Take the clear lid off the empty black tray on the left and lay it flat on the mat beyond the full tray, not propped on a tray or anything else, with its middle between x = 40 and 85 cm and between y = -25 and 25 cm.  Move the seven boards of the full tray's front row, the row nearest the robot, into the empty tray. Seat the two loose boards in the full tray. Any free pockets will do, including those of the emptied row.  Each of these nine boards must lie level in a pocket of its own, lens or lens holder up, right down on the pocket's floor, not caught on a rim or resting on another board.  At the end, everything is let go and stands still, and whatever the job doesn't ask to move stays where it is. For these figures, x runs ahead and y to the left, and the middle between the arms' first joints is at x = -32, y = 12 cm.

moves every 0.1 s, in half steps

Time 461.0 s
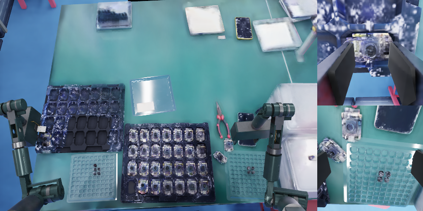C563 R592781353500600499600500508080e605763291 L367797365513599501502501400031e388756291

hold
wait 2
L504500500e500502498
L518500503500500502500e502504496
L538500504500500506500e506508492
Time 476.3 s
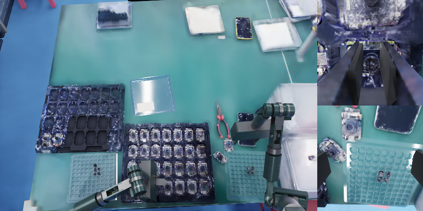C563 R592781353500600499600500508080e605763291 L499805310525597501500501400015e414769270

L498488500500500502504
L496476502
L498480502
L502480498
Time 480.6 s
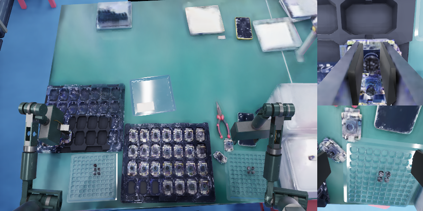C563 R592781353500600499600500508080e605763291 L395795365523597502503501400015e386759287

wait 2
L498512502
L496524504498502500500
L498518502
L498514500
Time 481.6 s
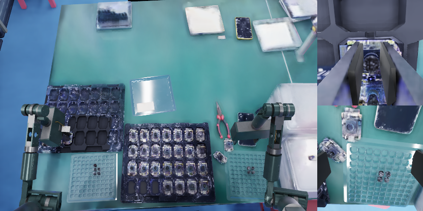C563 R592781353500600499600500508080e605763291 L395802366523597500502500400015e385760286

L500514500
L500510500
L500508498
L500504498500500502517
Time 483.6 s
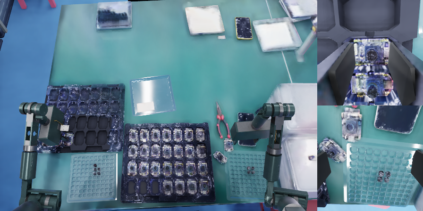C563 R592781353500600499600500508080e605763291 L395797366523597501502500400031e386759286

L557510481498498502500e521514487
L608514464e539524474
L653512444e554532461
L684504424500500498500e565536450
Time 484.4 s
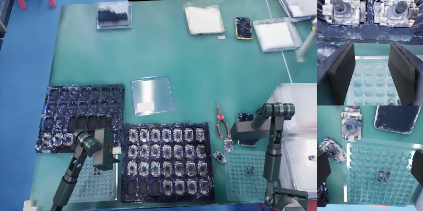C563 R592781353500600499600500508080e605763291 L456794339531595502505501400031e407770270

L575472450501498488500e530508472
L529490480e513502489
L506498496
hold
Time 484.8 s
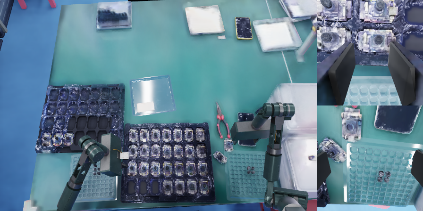C563 R592781353500600499600500508080e605763291 L466790332536593503506500400031e411771266

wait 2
L520506493e504502494
L574522474500498498500e519504483
L633536447498498496500e538504468
L671538421498498492500e550504461
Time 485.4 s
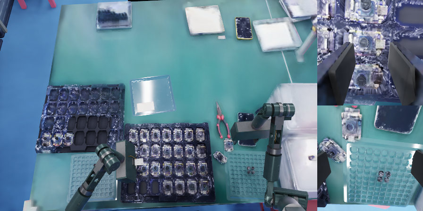C563 R592781353500600499600500508080e605763291 L485796325538593503509500400031e416771262

L673528409501498490500e548502457
L653516408501500490500e544500462
L598504437500502492500e529498478
L536502472e511500491
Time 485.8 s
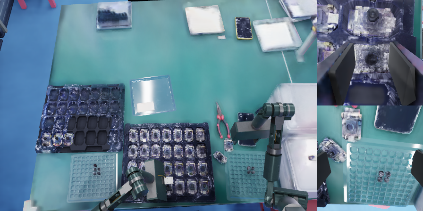C563 R592781353500600499600500508080e605763291 L512799310544590504509500400031e424771255

L506500494
hold
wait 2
L500510502
L500520502
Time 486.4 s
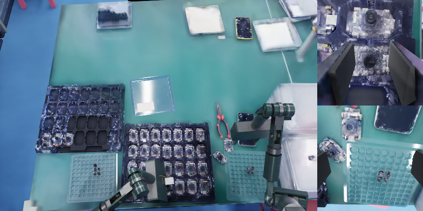C563 R592781353500600499600500508080e605763291 L512800310544590504509500400031e423771256

L502514500e477502521
L500514500e472502527
L496516504
L498510500
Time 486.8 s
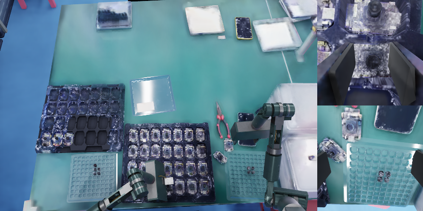C563 R592781353500600499600500508080e605763291 L512803310544590504509500400031e420772258

L500506498
L500506500e487500513
L500504500500502500478e487500515
L498502502500502500478
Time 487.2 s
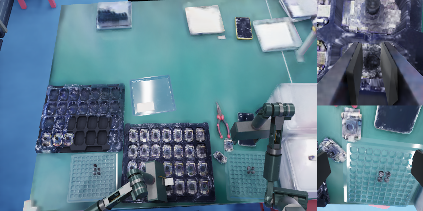C563 R592781353500600499600500508080e605763291 L512804310544590503509499400016e418772259

L500500500500500500493
L500500500500500500495
L500500500500500500495
L500500500500500500495
L500488500500500500504
L500476500
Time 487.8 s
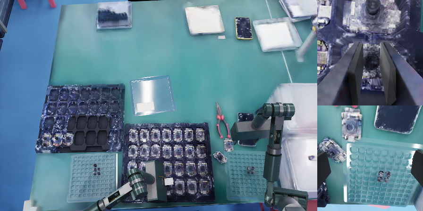C563 R592781353500600499600500508080e605763291 L512803310544590503509500400015e418772260

L500480500
L500480500
L500474500e497494522
L502482500e495494524
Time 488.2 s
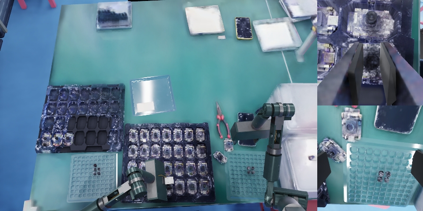C563 R592781353500600499600500508080e605763291 L512798310544590504509500400015e419771262

L500494502
hold
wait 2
L479498515498500502500e492500508
L425490548496500504500e469498522
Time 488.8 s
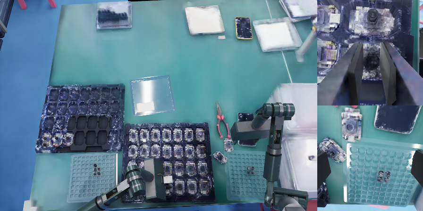C563 R592781353500600499600500508080e605763291 L511797310544590502508498400015e418770264

L367472585496500504500e442496537
L328450603e425492546
L324434596504502498500e425488546
L347428578506504496500e436486539
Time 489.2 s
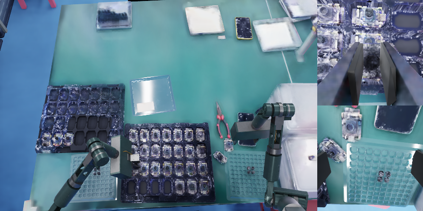C563 R592781353500600499600500508080e605763291 L474786331543590500506497400015e403769273

L405450545506502498500e461488526
L463480522e483494511
L492496504
hold
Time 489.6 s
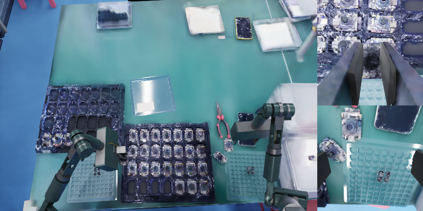C563 R592781353500600499600500508080e605763291 L466781336543590503506500400015e398767276

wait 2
L490508507e494498504
L458526530498502504500e477494509
L419546556498504508500e461488518
L384556576498506508500e443482523
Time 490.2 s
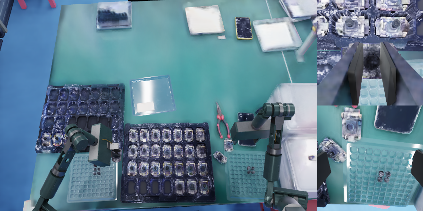C563 R592781353500600499600500508080e605763291 L453788343540591500502499400015e392766278

L357554584496504506500e432476526
L341544585e430472526
L337532581500498498500e431470522
L356518566502498494500e441472517
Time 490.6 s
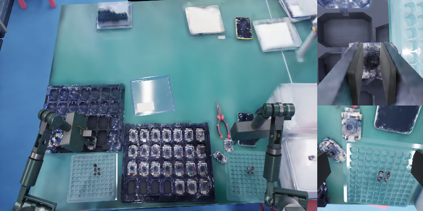C563 R592781353500600499600500508080e605763291 L421797360541591498501498400015e378761283

L381506550504496494500e453476511
L430498530504496496500e474486507
L473500513e490494503
L494500502
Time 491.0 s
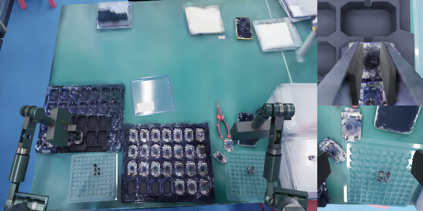C563 R592781353500600499600500508080e605763291 L408798366543590501503499400015e372758284

hold
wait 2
L502504502500500498500
L502508506500500496500
L498516502
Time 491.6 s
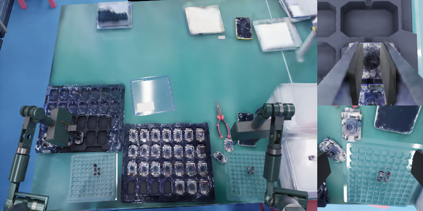C563 R592781353500600499600500508080e605763291 L408799366544590501502500400015e372758284

L496520498
L498514498
L500514498
L500516500
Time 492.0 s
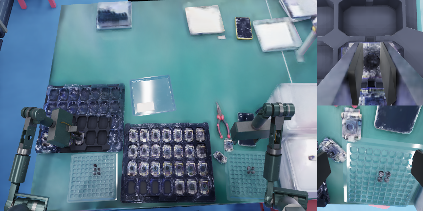C563 R592781353500600499600500508080e605763291 L408802366545590501502500400015e373758283

L500512500
L500506500
L500506500
L500504500500500502517
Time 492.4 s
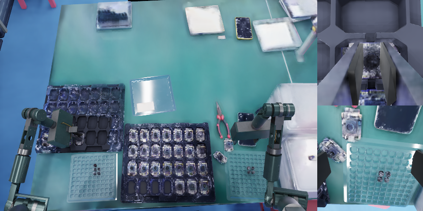C563 R592781353500600499600500508080e605763291 L408804366544590501503500400020e373759283

L500500500500500502517
L500500500500500500506
hold
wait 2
L500488498
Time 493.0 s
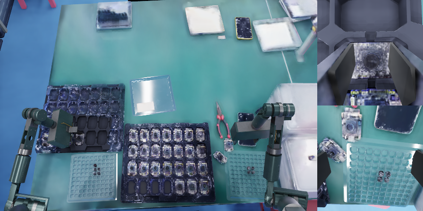C563 R592781353500600499600500508080e605763291 L408804366544590501502500400031e373759283

L500476498
L500476500498500500500
L500476500
L498474502
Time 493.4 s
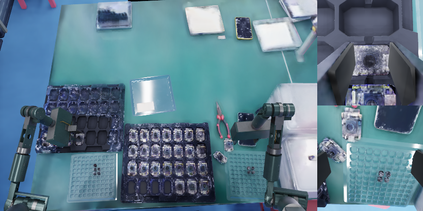C563 R592781353500600499600500508080e605763291 L408799366544590500502499400031e372758284

L498482502
L500494502
hold
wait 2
L518504493e506506496
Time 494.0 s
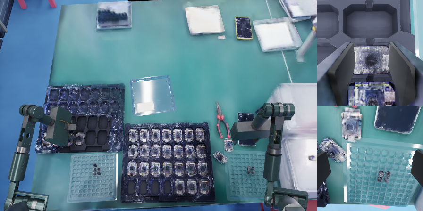C563 R592781353500600499600500508080e605763291 L408797366544590501503499400031e374758284

L569514476498502504500e525518487
L633522451498504506500e549530479
L686516426e568540468
L712500406500504496500e578540460
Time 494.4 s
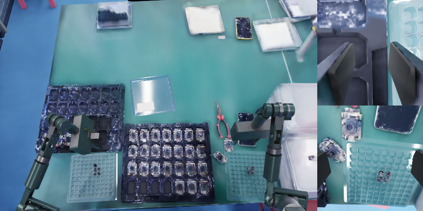C563 R592781353500600499600500508080e605763291 L438800354541591499502498400031e383764279

L716476392501504488500e582536458
L698454391503502484500e578530458
L651450410501500484500e562520465
L596466439501502488500e539512478
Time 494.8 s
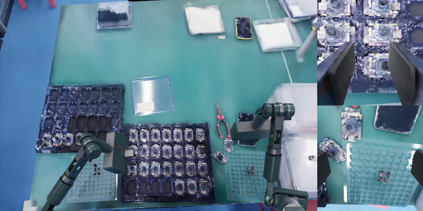C563 R592781353500600499600500508080e605763291 L476791334550586500501499400031e398769272

L535484476e515504489
L506498494
hold
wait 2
L529510490498500500500e512502497
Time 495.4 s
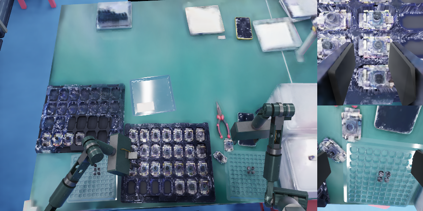C563 R592781353500600499600500508080e605763291 L479791333551586500501500400031e401770271

L598530463496498498500e543504486
L670542427496500496500e572506474
L706538397500504492500e588502467
L684522398502504492500e580498468
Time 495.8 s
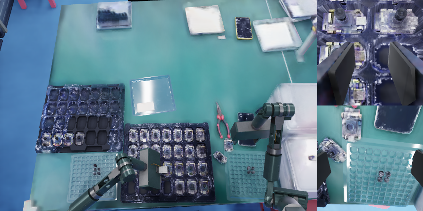C563 R592781353500600499600500508080e605763291 L514798317555584500501499400031e413770266

L624506423502504494500e557496479
L550498469e523498491
L508498492
hold
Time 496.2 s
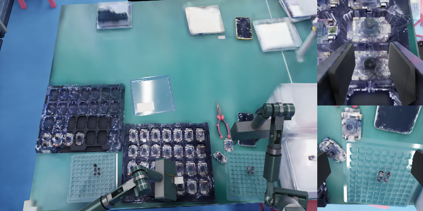C563 R592781353500600499600500508080e605763291 L526798310557582500500500400031e420770264

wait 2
L500512500
L500522500
L498522500
L498518500500502500500
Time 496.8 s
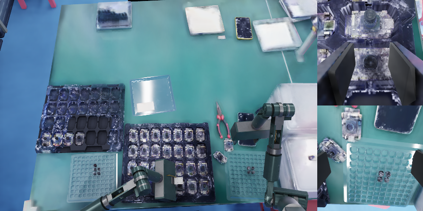C563 R592781353500600499600500508080e605763291 L525802310556583500500500400031e419770263

L498514498
L498510498
L500506498500500500478
L500502500500500500478
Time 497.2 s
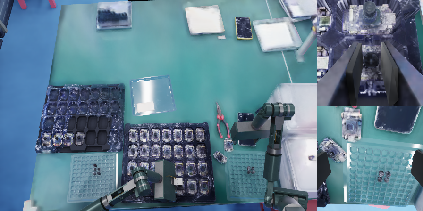C563 R592781353500600499600500508080e605763291 L525803310556583500499500400016e418771263

L500500500500500500493e494500508
L500500500500500500494
L498502502500500500494
L500500500500500500495
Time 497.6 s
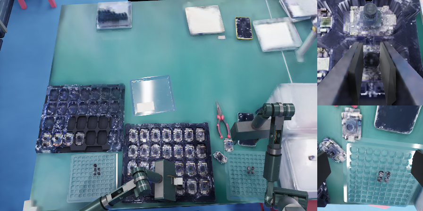C563 R592781353500600499600500508080e605763291 L525803310557582500500501400015e417771263

L500488500500500500504
L500476500
L500480500
L502478500
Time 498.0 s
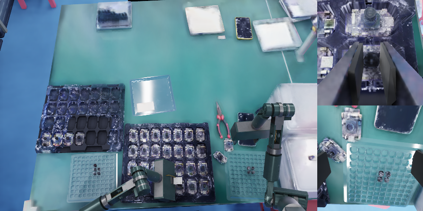C563 R592781353500600499600500508080e605763291 L525801310556583500500500400015e418770264

L500474500
L500480502
L502482502
L502476500
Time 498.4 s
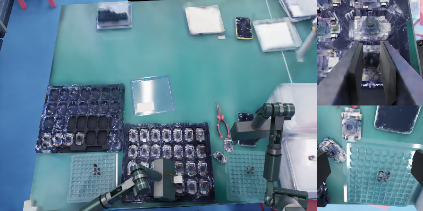C563 R592781353500600499600500508080e605763291 L525796310556583500500500400015e419770265

L502480500e495494520
L500492500e491496516
hold
hold
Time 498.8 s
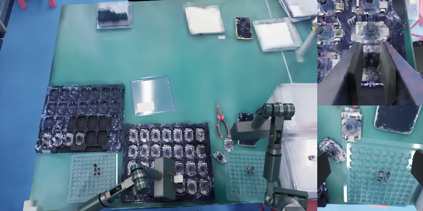C563 R592781353500600499600500508080e605763291 L525794310556583500500500400015e419769267

hold
L473504517498500502500e483500509
L403504555494498504500e440502527
L332488597496496502500e391498544
L297462615e369488551
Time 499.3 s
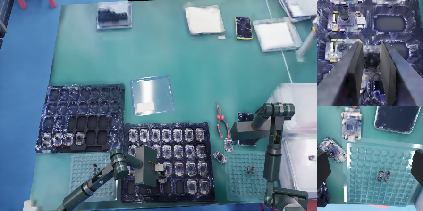C563 R592781353500600499600500508080e605763291 L500792323556583497500496400015e404769273

L308440606506498500500e379478545
L370452573508498500500e418480528
L446478531e465490512
L490496507
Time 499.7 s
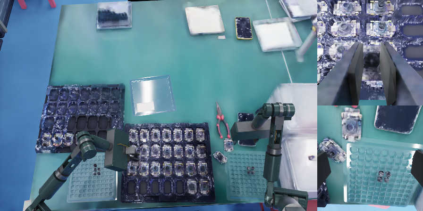C563 R592781353500600499600500508080e605763291 L478784336556583501501500400015e388765279

hold
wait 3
L486508507e490498501
L448528531498502504500e467490508
L401550559497504510500e443480517
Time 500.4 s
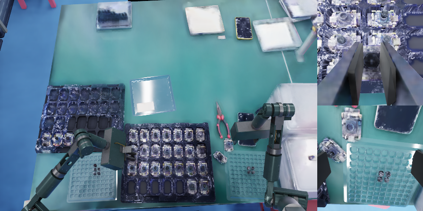C563 R592781353500600499600500508080e605763291 L474787337556583498499499400015e386765279

L357554584498502508500e423468522
L333542593e413460521
L318524598500496500500e411454519
L331502589502492496500e421454516
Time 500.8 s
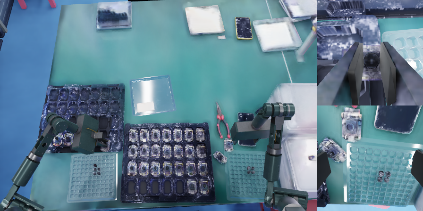C563 R592781353500600499600500508080e605763291 L436796358554584497498498400015e367756283

L366490569504492494500e439462509
L416490539502496496500e464476506
L463494516e486490503
L494498504
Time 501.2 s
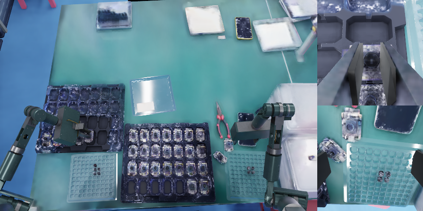C563 R592781353500600499600500508080e605763291 L421794366556583501502500400015e359752285

hold
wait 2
L502512502
L502524502500500496500
L502518500
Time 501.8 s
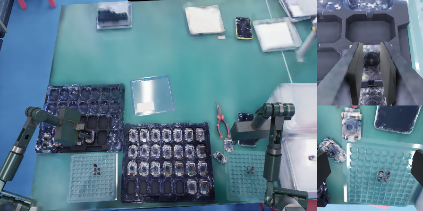C563 R592781353500600499600500508080e605763291 L421797366557582501501500400015e360752284

L500516498
L498520500502500502500
L498516500
L498516500
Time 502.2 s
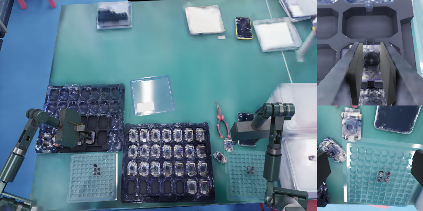C563 R592781353500600499600500508080e605763291 L421800366557582501502501400015e360753283

L500518500
L500516498
L500510498
L500508500
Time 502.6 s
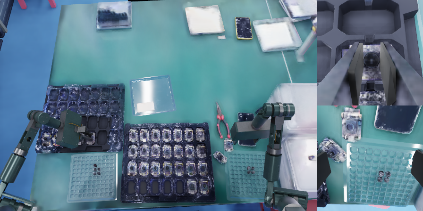C563 R592781353500600499600500508080e605763291 L421803366557582501502501400015e360754283

L500504500500500500517
L500502500500500500517
L500500500500500500505
hold
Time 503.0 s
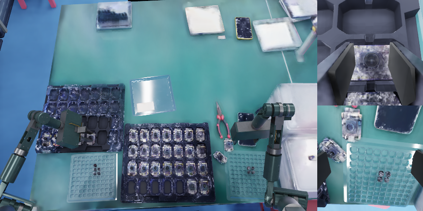C563 R592781353500600499600500508080e605763291 L421803366557582501502501400031e361754283

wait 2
L500488500
L498476500
L498476500498500500500
L500476500
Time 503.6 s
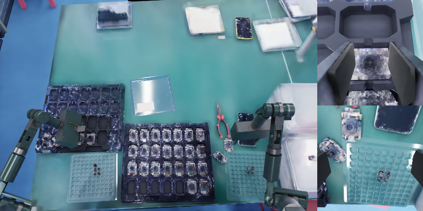C563 R592781353500600499600500508080e605763291 L421800366557582500501500400031e360753283

L500472502
L500482500
L500494500
hold
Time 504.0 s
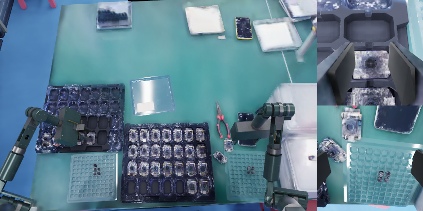C563 R592781353500600499600500508080e605763291 L421797366557582501501500400031e361753284

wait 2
L520504493e508506498
L574514470496502504500e532520498
L642520438494506506500e564536496
L693506415496508502500e591548489
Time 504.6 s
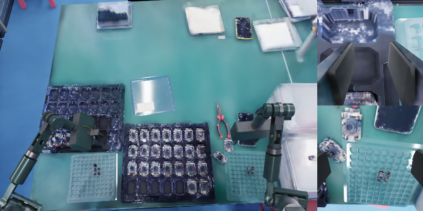C563 R592781353500600499600500508080e605763291 L441799358554584498500497400031e369757283

L718482400e605548482
L718452394502502492500e609544478
L692430402505498486500e600534473
L651428418505498484500e581524476
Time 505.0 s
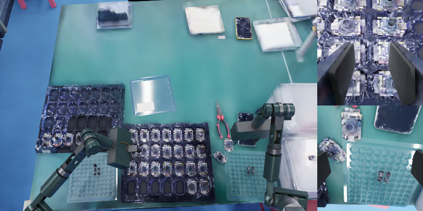C563 R592781353500600499600500508080e605763291 L484788338559581500500499400031e389765280

L591448447503498488500e551512485
L533480478e518504495
L506496496
hold
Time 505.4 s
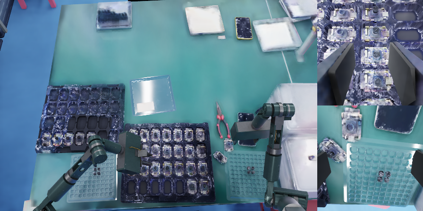C563 R592781353500600499600500508080e605763291 L492783333562578501501500400031e397767277

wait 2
L527516489e516504493
L596548463496498500500e557512477
L672572423494500498500e600514459
L706566395498502494500e621510447
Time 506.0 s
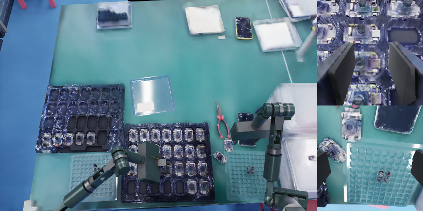C563 R592781353500600499600500508080e605763291 L516795323562578501503499400031e408768273

L690540392502504494500e613500446
L622518425502504496500e574496466
L554502467e531496486
L510500495
